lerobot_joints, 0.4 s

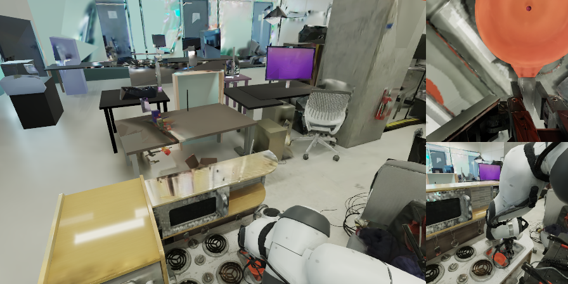R joints 42 81 -39 -96 72 141 87, 550 -30 -35, -9 -9 -99, 83 -56 -2, 19. Camera 37 474 991, 82 -32 -47, -36 -93 0
{"j1.pos": 41.7, "j2.pos": 81.2, "j3.pos": -39.3, "j4.pos": -95.9, "j5.pos": 71.5, "j6.pos": 140.6, "j7.pos": 87.1, "grip.pos": 21}

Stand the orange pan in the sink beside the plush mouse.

{"j1.pos": 43.7, "j2.pos": 77.4, "j3.pos": -41.0, "j4.pos": -100.2, "j5.pos": 69.4, "j6.pos": 140.6, "j7.pos": 87.1, "grip.pos": 56}
